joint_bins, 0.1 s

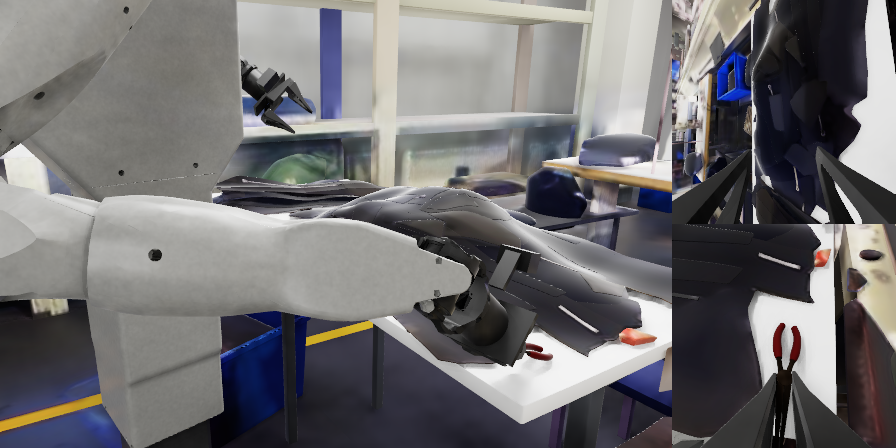R joints 41 -4 -34 115 -6 -28 29, 288 -481 35, 76 -2 -65, -3 -100 0, 14. L joints -12 48 -3 -135 -23 7 56, 425 164 289, 50 -61 -62, -69 14 -71, 60. Camera -253 -776 359, 62 74 -26, 77 -64 0

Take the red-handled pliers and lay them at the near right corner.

127 129 129 126 129 129 128 0 128 128 128 128 128 128 128 174
